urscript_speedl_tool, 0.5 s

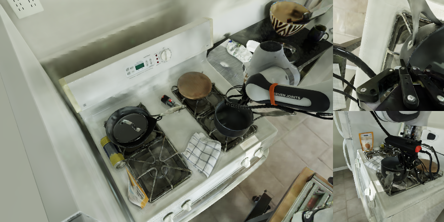R 351 844 570, 2 100 -2, -68 0 -74, 4. Camera 950, 0 84 54, 100 0 0

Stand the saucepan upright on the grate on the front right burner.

speedl(in_tool([0.000, 0.000, 0.001, 0.01, -0.01, 0.00]), a=5)
rq_move(255)
